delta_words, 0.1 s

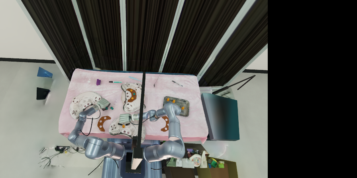R -53 1303 405, -4 92 -39, -100 -5 -2, 24, tips -20 95 117, -36 119 138, -40 79 98, -50 82 79, -68 78 74. L -231 1361 584, 14 99 -10, 62 -1 79, 17, tips -11 94 111, 6 114 138, 15 78 86, 28 81 72, 46 79 68. Camera 1382, 2 86 51, 100 -3 0

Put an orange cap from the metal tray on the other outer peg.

R right 22 up 5 away 15 tipnear 1 cw 6 open 11t500499501i500501500 L right 0 close 7m500500500r500500500
